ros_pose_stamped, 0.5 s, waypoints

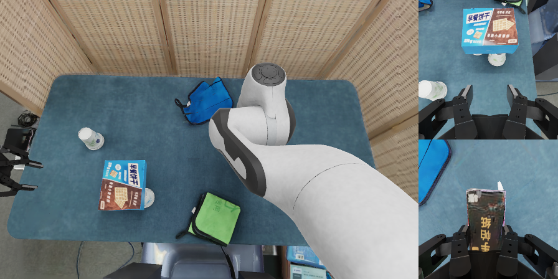R 561 -108 167, 3 0 -100, -40 -92 -1, 40. L 345 480 244, 3 -50 -87, -100 -7 1, 50. Camera 251 -3 873, 36 1 -93, 8 -100 2
right_pose: {position: {x: 0.5613, y: -0.1085, z: 0.1674}, orientation: {x: -0.979, y: 0.205, z: -0.015, w: 0.003}}
right_gripper: {position: 0.0404}
left_pose: {position: {x: 0.3446, y: 0.4797, z: 0.2439}, orientation: {x: 0.708, y: -0.657, z: 0.188, w: 0.179}}
left_gripper: {position: 0.0498}

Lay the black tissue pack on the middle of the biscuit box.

right_pose: {position: {x: 0.4538, y: 0.0756, z: 0.2027}, orientation: {x: -0.978, y: 0.208, z: -0.003, w: -0.001}}
right_gripper: {position: 0.0251}
left_gripper: {position: 0.0499}
